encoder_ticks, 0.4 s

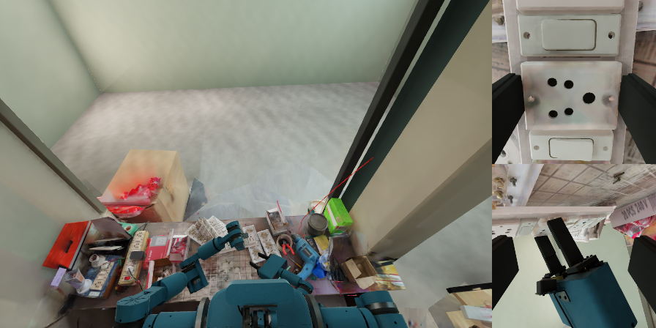R joints 87 -93 40 115 2 -48 9, 329 -14 92, 55 74 -38, -71 66 27, 67. L joints -119 -103 153 -97 -15 111 9, 451 72 58, 17 -10 -98, -97 -20 -15, 57. Camera -60 22 1265, 69 0 -73, -2 -100 -2
3036,985,2505,3351,2074,1503,2154,67,694,877,3785,944,1881,3312,2147,57

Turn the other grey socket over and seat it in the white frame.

3040,984,2505,3351,2075,1502,2154,67,695,878,3786,952,1882,3306,2148,46
